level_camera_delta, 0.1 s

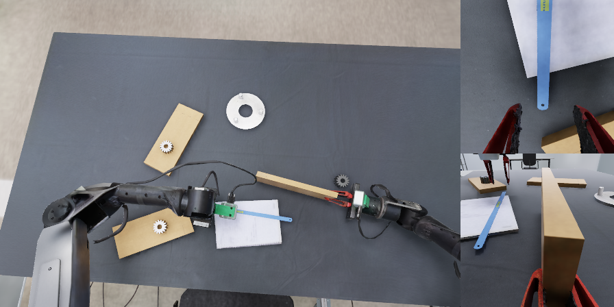R 296 823 63, -95 16 27, 27 -1 96, 16. L -83 819 29, -1 100 0, -17 0 -98, 40. Camera 872, -1 97 24, 100 1 0

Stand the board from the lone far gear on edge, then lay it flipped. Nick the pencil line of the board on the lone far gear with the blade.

R502502501500500500484 L498499501500499501501
